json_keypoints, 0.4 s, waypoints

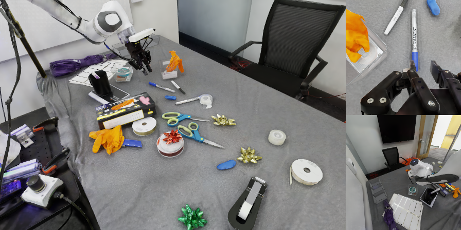R 677 123 82, 16 -47 -87, -94 -34 1, 33. Camera 283 -725 590, 39 64 -66, 82 -57 -7
{"arm": {"points": [658.3, 179.7, 186.2, 702.2, 131.6, 82.0, 652.3, 113.9, 82.6]}}

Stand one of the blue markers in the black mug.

{"arm": {"points": [665.3, 181.6, 175.9, 711.6, 134.6, 72.2, 661.6, 115.8, 72.1]}}
